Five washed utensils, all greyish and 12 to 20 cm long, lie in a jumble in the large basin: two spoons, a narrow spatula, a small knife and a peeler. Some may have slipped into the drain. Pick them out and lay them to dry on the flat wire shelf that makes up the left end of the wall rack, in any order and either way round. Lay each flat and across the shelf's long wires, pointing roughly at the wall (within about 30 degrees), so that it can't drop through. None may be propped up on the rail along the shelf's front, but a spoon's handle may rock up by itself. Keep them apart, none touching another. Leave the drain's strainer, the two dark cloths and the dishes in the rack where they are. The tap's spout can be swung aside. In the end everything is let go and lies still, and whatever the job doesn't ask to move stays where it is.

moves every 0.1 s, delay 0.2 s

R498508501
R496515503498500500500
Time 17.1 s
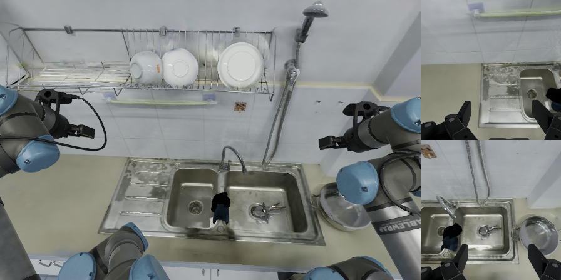C548 R605636366502588547600501495088 L388633378500586551600502495087

R491534506496500500493
R488547509495500500493
R483565511493499501487
R482571513492499501493
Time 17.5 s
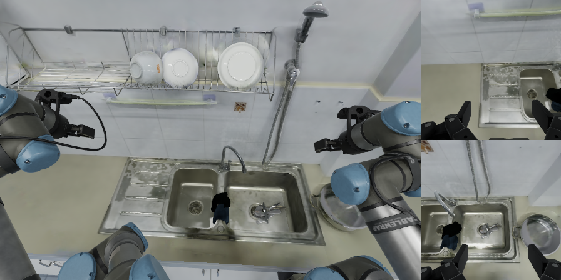C548 R603644368502589545600500495084 L388633378500586551600502495087

R480576513491499501487
R481576514492500500493
R481575513492500500487
R481576513492500500493
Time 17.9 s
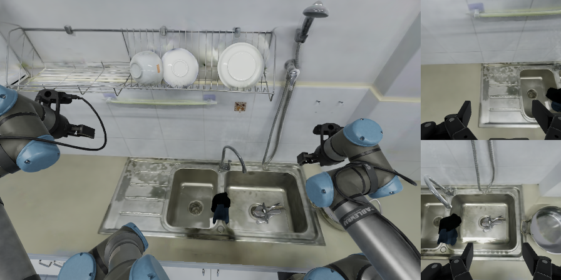C548 R597670372501593536600500496071 L388633378500586551600502495087

R480576513492499500486
R480576513492499500492
R482576513492500501487
R484577512492500501494
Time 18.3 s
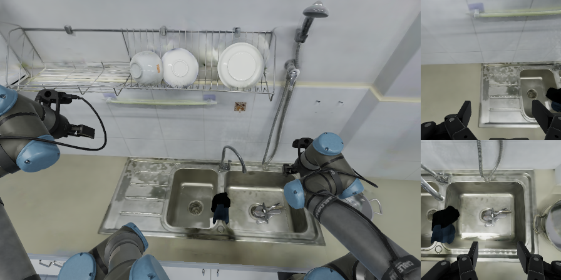C548 R589698377501596526600500497057 L388633378500586551600502495087

R491577510492500501492
R497577508492499500500
R505578506492499500500
R509579504493499500500
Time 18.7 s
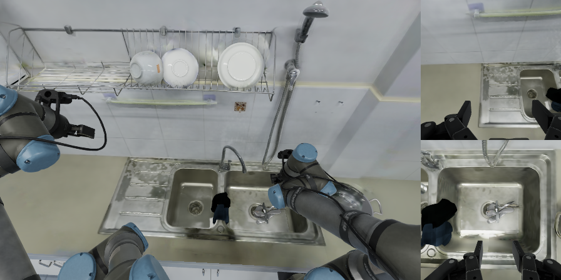C548 R584725381501599516600500497046 L388633378500586551600502495087

R512579503493499500500
R512578503493499501500
R510576504494499501500
R509575503495499501500
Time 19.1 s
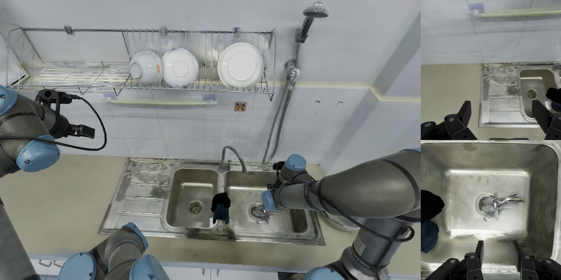C548 R587754382501600507600500498045 L388633378500586551600502495087

R506572502497499500500
R504570501
R501568500
R501567500499500500500
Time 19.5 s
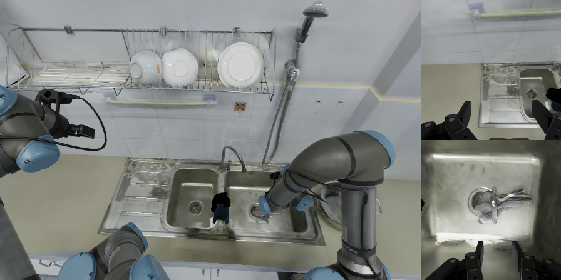C548 R590781383500600502600500500045 L388633378500586551600502495087

R500560500
R500554500
R500539499499499500500
R500528500
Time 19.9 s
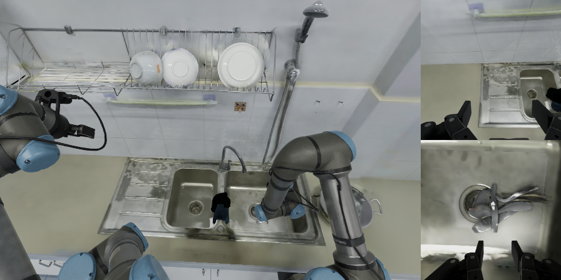C548 R590802384500600501600500500045 L388633378500586551600502495087

R500512500
R500505500
hold
hold
